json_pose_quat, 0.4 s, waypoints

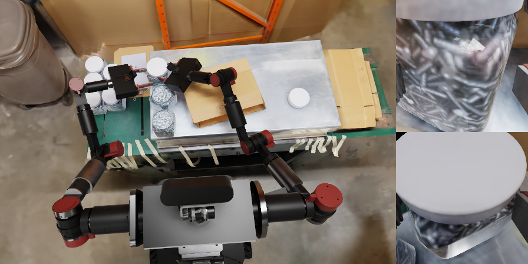R 592 101 274, 48 67 -57, 82 -58 1, 69. L 596 185 233, 27 -93 -25, -96 -28 0, 68. Camera -6 -3 1303, 29 -2 -96, -7 -100 0
{"right": {"position": [0.592, 0.101, 0.274], "rotation": [0.211, -0.785, -0.409, -0.415], "gripper": 0.069}, "left": {"position": [0.596, 0.185, 0.233], "rotation": [0.367, 0.635, -0.472, 0.490], "gripper": 0.068}}

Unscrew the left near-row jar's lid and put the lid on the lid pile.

{"right": {"position": [0.593, 0.101, 0.274], "rotation": [0.211, -0.785, -0.409, -0.414], "gripper": 0.050}, "left": {"position": [0.596, 0.184, 0.233], "gripper": 0.066}}
